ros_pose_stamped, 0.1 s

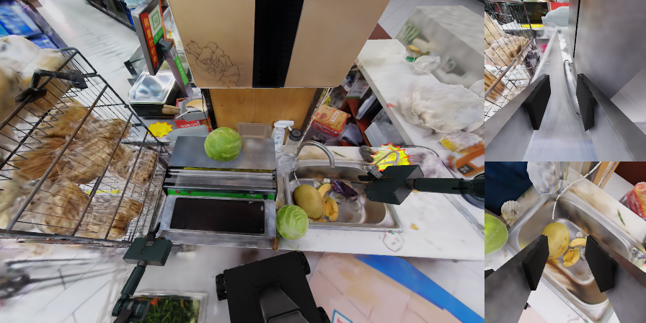R 467 -398 218, 48 21 -85, 40 -92 1, 40. L 531 438 30, 88 -27 -40, -29 -96 1, 28. Base. Camera 325 88 806, 50 -10 -86, -23 -97 -3
right_pose: {position: {x: 0.4670, y: -0.3980, z: 0.2180}, orientation: {x: -0.941, y: -0.198, z: -0.268, w: 0.053}}
right_gripper: {position: 0.0400}
left_pose: {position: {x: 0.5310, y: 0.4383, z: 0.0302}, orientation: {x: 0.828, y: -0.119, z: 0.541, w: 0.086}}
left_gripper: {position: 0.0282}
base: {forward: 0.0000, left: 0.0000, turn_left: 0.000}

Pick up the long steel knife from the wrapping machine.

right_pose: {position: {x: 0.4669, y: -0.3981, z: 0.2180}, orientation: {x: -0.941, y: -0.198, z: -0.268, w: 0.052}}
right_gripper: {position: 0.0397}
left_pose: {position: {x: 0.5256, y: 0.4404, z: 0.0296}, orientation: {x: 0.834, y: -0.124, z: 0.532, w: 0.082}}
base: {forward: 0.0000, left: 0.0000, turn_left: -0.001}
